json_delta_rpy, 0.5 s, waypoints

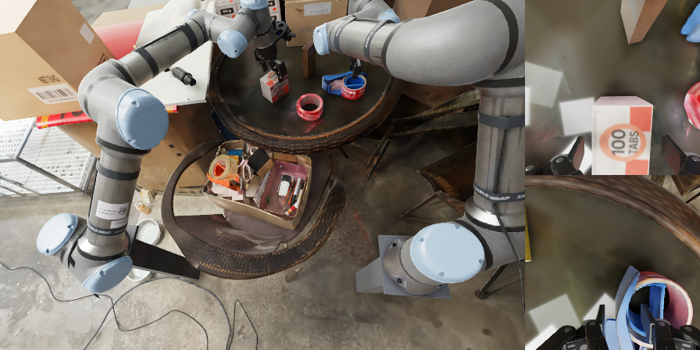R 697 -364 65, 1 -5 -100, -100 -8 0, 45. L 671 -58 96, 6 -6 -100, -70 -71 0, 88. Camera -122 -203 848, 43 18 -89, 8 -98 -16

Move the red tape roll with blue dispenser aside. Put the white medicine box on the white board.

{"right": {"position": {"x": -0.6, "y": -1.3, "z": -27.2}, "rotation": {"roll": -0.1, "pitch": 0.2, "yaw": -0.1}, "grip": 0.52}, "left": {"position": {"x": 0.2, "y": -1.6, "z": -27.9}, "rotation": {"roll": 0.1, "pitch": 0.2, "yaw": 0.0}}}
